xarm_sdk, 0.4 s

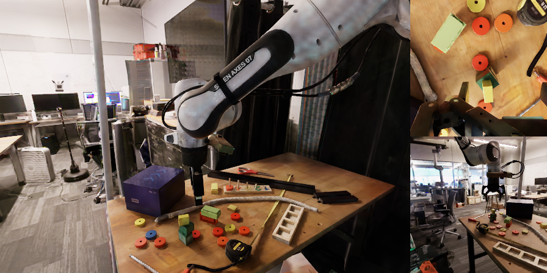R 553 126 157, -2 -3 -100, -82 57 0, 81. Camera 132 481 487, 71 -66 -25, -69 -72 -3
arm.set_servo_cartesian([552.5, 125.6, 157.4, 179.8, -2.2, -125.0])
arm.set_gripper_position(849)

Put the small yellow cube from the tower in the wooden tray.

arm.set_servo_cartesian([587.6, 155.8, 141.2, 179.7, -0.1, -119.2])
